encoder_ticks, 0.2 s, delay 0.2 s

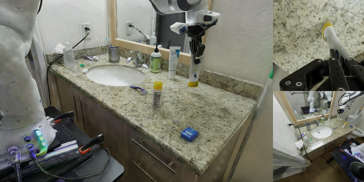R joints -28 26 9 -94 -11 129 29, 666 -263 168, 12 -13 -98, 70 71 -1, 9. Camera -88 -580 388, 66 61 -45, 68 -73 2
1732,2342,2148,983,1927,3513,2374,9

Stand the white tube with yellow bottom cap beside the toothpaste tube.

1731,2442,2204,1124,1927,3476,2170,0
